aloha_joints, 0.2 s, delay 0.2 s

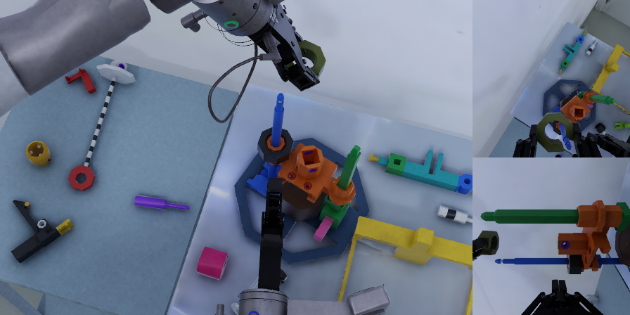R joints 5 14 -55 -110 86 -45 -19, 452 26 159, 98 22 1, 1 1 -100, 0. L joints -117 22 104 -69 -85 65 -32, 552 30 299, 25 -38 -89, -83 -56 0, 46. Camera 104 -29 1031, 39 12 -91, 29 -96 0
[-2.033, 0.391, 1.816, -1.204, -1.486, 1.142, -0.551, 0.66, 0.086, 0.241, -0.965, -1.913, 1.500, -0.792, -0.332, 0.00]

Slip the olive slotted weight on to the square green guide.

[-1.919, 0.236, 1.760, -1.177, -1.577, 1.063, -0.379, 0.01, 0.085, 0.240, -0.963, -1.913, 1.498, -0.790, -0.332, 0.00]
